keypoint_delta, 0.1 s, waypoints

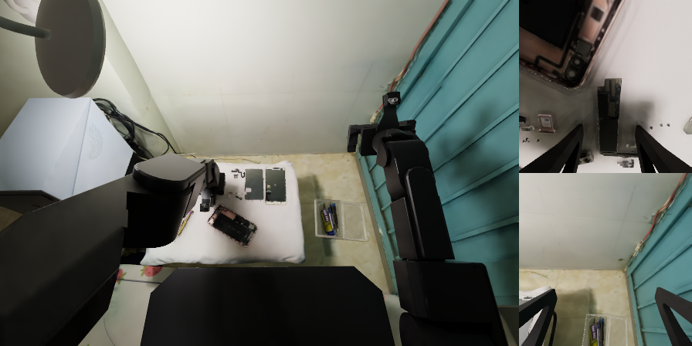R 289 460 389, 7 54 84, 99 -14 0, 99. L -162 756 345, 0 100 1, -100 0 2, 49. Base. Camera 770, 0 87 49, 100 0 0

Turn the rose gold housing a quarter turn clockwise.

R500499501500499499500499500 L500499501496500500505500499 B500500500
